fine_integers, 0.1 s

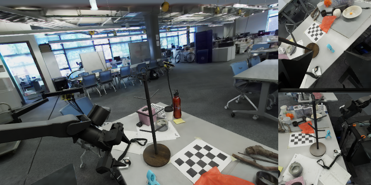R 408 -11 251, 60 -27 -75, -67 -68 -30, 86. Camera 290 -405 631, 47 82 -32, 83 -53 -16
40760,-1087,25065,-26440,12514,-11067,8594

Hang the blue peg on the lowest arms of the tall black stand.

42506,-1344,21741,-24518,16370,-10063,8593
